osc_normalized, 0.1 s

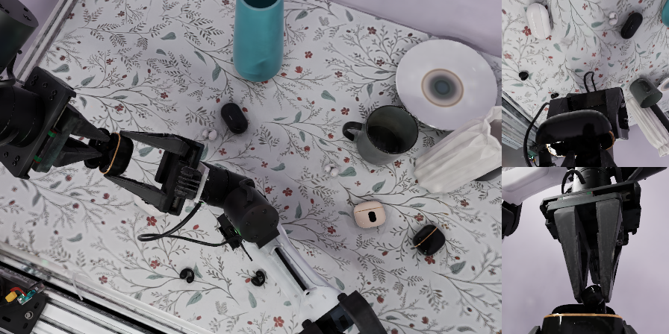R 270 195 251, -17 80 58, 97 3 24, 54. L 267 217 290, 21 -40 -89, 93 -19 30, 17. Camera 185 -14 757, 25 10 -96, 37 -93 0

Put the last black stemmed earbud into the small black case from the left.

[0.000, 0.000, 0.000, 0.000, 0.000, 0.000, -0.06, 0.001, -0.007, -0.011, 0.000, 0.000, 0.000, 0.73]
